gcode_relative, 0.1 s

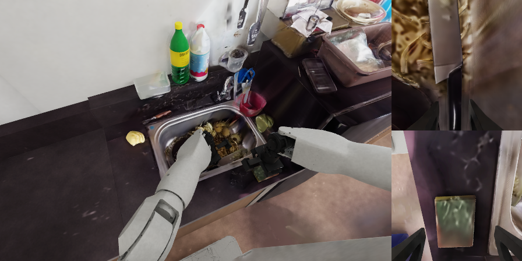R 346 -337 85, 0 4 -100, 100 -6 0, 73. L 496 -209 -59, -15 -25 -96, -99 1 15, 32. Base. Head -24 58. Camera 178 30 831, 49 -22 -84, -40 -92 0

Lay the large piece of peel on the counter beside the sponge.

T1 G91 G1 X0.0 Y0.0 Z0.0 A0.0 B0.0 C0.0 S74.7
T2 G91 G1 X-10.1 Y1.8 Z18.7 A0.1 B1.2 C-0.3 S31.9
